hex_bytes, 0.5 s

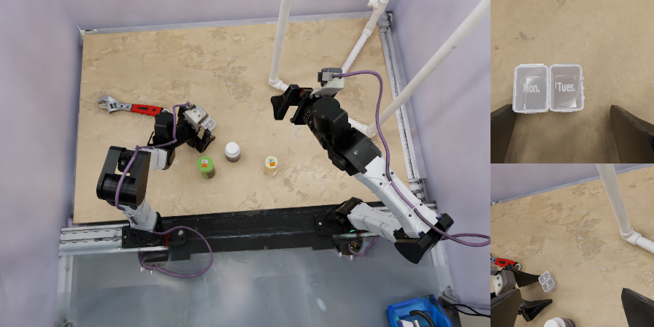R 111 887 424, -36 35 86, 88 43 20, 87. L -145 1194 460, 66 47 59, 68 -4 -73, 83. Camera 1215, -1 96 27, 100 1 0

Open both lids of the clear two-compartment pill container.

66E780973A207576730007FB7FE8627FA8048181CD
